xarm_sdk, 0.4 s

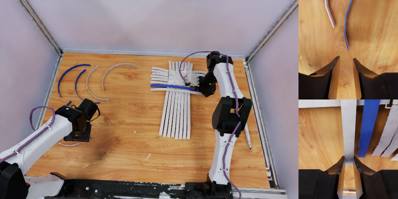R 464 -340 28, -6 14 -99, 99 -11 -8, 14. L 216 246 62, -2 34 -94, 100 5 -1, 24. Camera 49 -48 855, 41 1 -91, 2 -100 0
right.set_servo_cartesian([463.9, -340.5, 27.5, -175.5, -7.8, 83.2])
right.set_gripper_position(135)
left.set_servo_cartesian([215.6, 246.1, 61.8, -179.5, -20.1, 92.4])
left.set_gripper_position(232)

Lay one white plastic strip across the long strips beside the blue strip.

right.set_servo_cartesian([463.9, -340.5, 31.1, -175.7, -7.8, 83.2])
right.set_gripper_position(284)
left.set_servo_cartesian([216.5, 248.6, 52.5, -179.6, -20.2, 92.3])
left.set_gripper_position(293)
